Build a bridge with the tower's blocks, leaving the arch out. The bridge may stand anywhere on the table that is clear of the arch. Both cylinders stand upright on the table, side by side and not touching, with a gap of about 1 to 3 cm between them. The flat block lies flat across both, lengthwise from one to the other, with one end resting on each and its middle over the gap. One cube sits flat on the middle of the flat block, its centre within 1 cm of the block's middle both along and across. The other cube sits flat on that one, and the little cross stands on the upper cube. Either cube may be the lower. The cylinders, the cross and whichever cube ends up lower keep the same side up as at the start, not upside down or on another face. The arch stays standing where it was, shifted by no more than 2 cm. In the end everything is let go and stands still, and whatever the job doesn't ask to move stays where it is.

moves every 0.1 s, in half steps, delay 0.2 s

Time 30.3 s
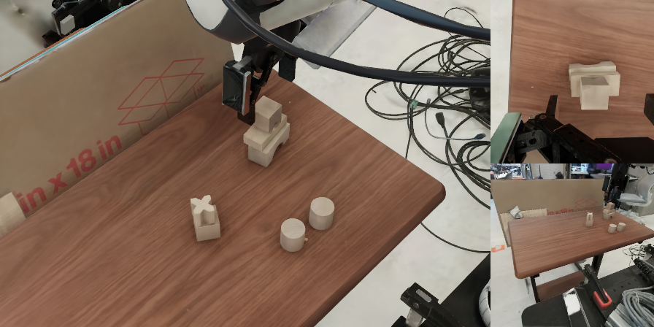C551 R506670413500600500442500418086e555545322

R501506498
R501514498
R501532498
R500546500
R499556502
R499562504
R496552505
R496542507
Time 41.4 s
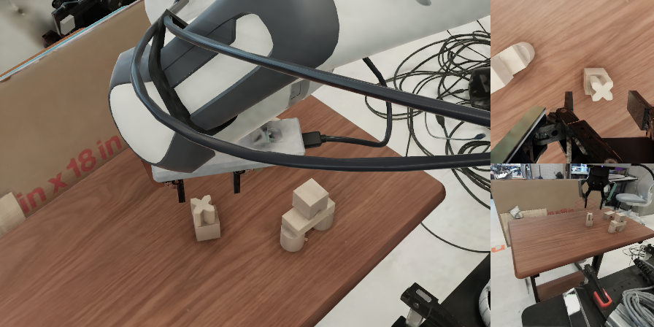C551 R489671379500600500402500480058e549535306

R498506501
hold
R502496499
R502494499
R503494497
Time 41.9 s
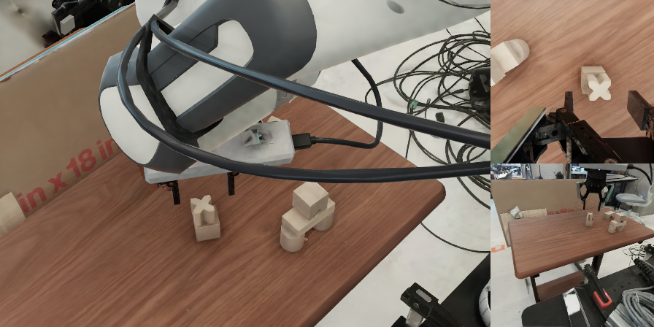C551 R487673380501600500402501480058e547537307

R503494497
R503494497
R503494497
R503494497
R503494497
R503496497
R503498497
R503500497
R503500497
R503502497
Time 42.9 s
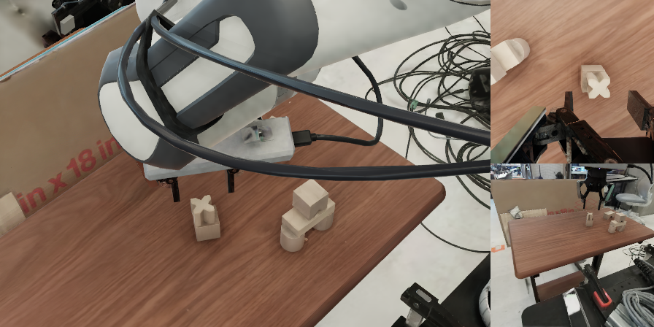C551 R487673380500600500402500480058e548537307

R503502497
R503500497
hold
hold
hold
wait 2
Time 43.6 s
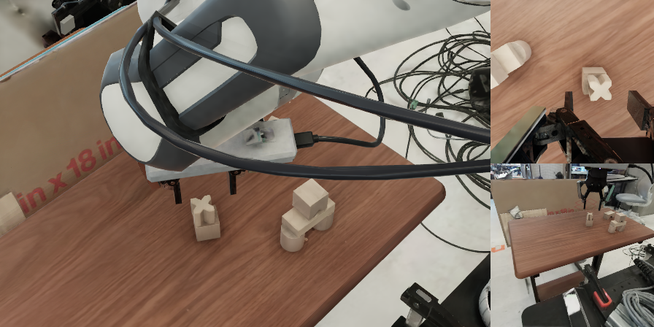C551 R488673380501600499402501480058e548537307

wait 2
R500512500
R500522500
R500542500
R497560503
R494576505
R492586506
R489578507
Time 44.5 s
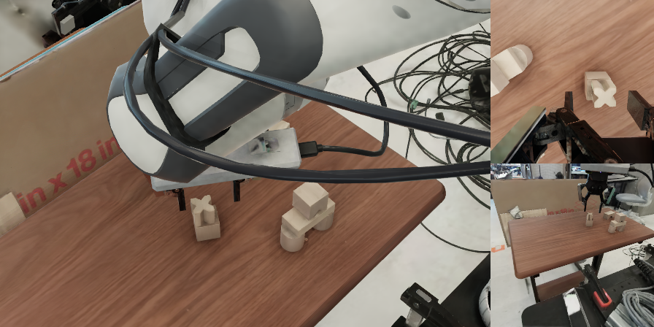C551 R489676379501600500402501480058e547537307

R489566509
R486544510
R486526512
R483516514
R483512516
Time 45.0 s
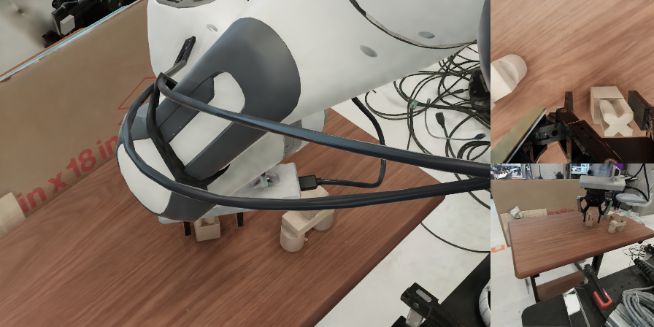C551 R490686378501600500402501481058e544542310

R483512514
R485512514
R488514513
R493512510
R496510507
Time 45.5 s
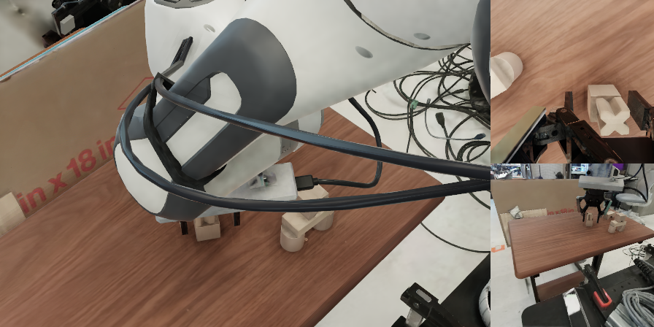C551 R488686379501600500402501481058e543543311

R499504504
hold
R501496498
R501494496
R501496496
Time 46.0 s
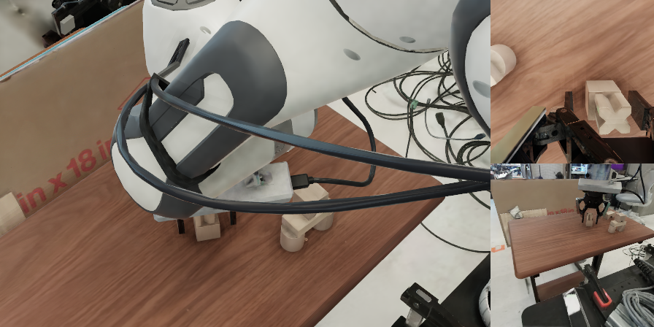C551 R487688380500600500402500480058e542545313

R503496497
R503496497
R503496497
R503496497
R503496497
R503496497
R503496497
R503496497
R503496497
R503496497
R503498497
R503498497
R503500497
R503500497
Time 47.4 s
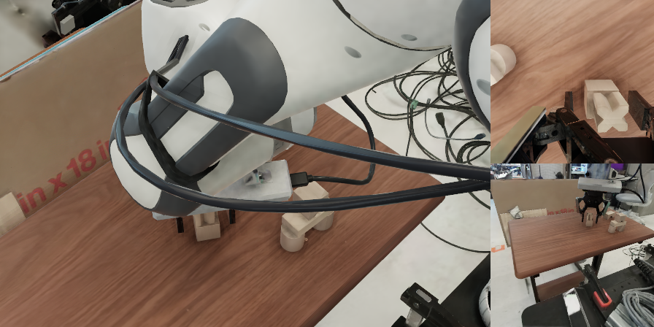C551 R487688380500600499402500480058e542544312

hold
hold
hold
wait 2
R499502502502500501460
R499502502502500501460
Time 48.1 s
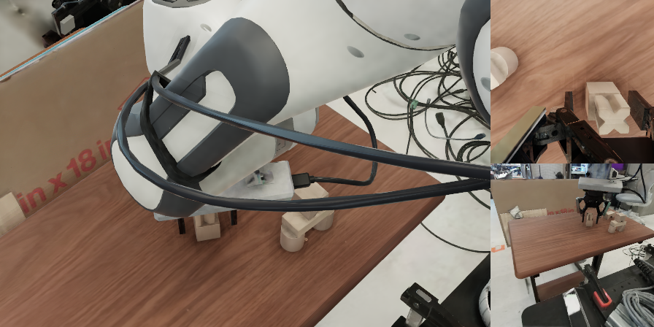C551 R488688380500600499402500480058e543544312

R499502502502500501460
R499502502502500501460
R499500502502500501471
R499500502502500501471
R499500502500500500471
